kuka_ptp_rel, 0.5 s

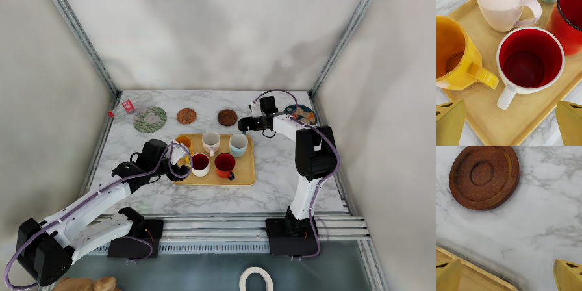R joints 13 113 75 -17 -18 2, 466 -159 65, 47 40 -79, 32 -91 -27, 71. L joints -31 56 36 -27 8 10, 229 129 134, 48 -48 -73, -70 -71 1, 69. Camera -109 -6 852, 50 -1 -86, -1 -100 1

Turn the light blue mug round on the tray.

R: PTP_REL {A1 -2.16, A2 0.69, A3 2.22, A4 -6.24, A5 -5.65, A6 -15.57}
R: GRIP(72.1)
L: PTP_REL {A1 0.00, A2 0.00, A3 0.00, A4 -0.09, A5 0.00, A6 0.00}
L: GRIP(69.8)
